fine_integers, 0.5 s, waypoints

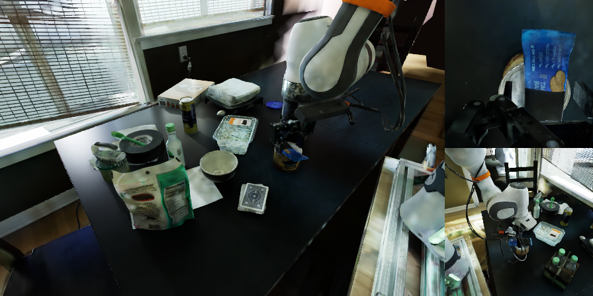R 367 -42 79, 0 0 -100, 51 86 0, 70. Camera 192 502 480, 51 -63 -59, -79 -61 -4
36667,-4171,7893,-8373,-30239,-37,6965

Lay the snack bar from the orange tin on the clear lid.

37319,-4394,7647,-8386,-30266,-17,7039
